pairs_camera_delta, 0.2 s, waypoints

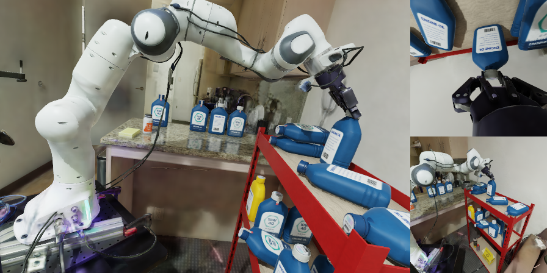R 471 -73 642, 54 84 3, 29 -22 93, 41. Camera 342, 15 -95 -27

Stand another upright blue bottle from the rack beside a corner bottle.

position x=+3 y=-67 z=-13 rotation rx=+0.0 ry=-0.3 rz=-1.0 grip=-40
